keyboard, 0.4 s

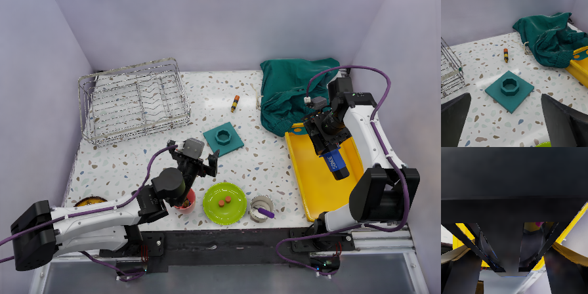R 341 806 454, 1 98 21, 91 -9 40, 69. L -55 732 411, 37 2 93, 93 1 -37, 85. Camera 961, 0 87 49, 100 0 0

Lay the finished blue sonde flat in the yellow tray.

R> d27 f15 s3 k6 e2 l2 x41
